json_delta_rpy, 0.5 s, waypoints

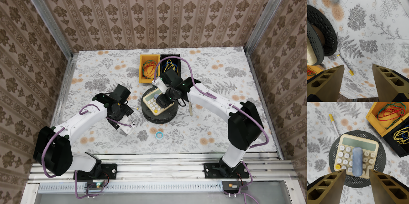R 318 -25 137, 33 33 -88, 75 -66 3, 47. L 230 172 94, 16 -12 -98, -70 69 -20, 62. Camera -160 3 952, 49 3 -87, 0 -100 -3

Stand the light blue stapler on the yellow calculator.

{"right": {"position": {"x": -14.7, "y": -132.6, "z": 29.9}, "rotation": {"roll": 5.5, "pitch": -6.3, "yaw": -16.5}, "grip": 0.52}, "left": {"rotation": {"roll": 0.1, "pitch": 0.1, "yaw": 0.0}, "grip": 0.66}}
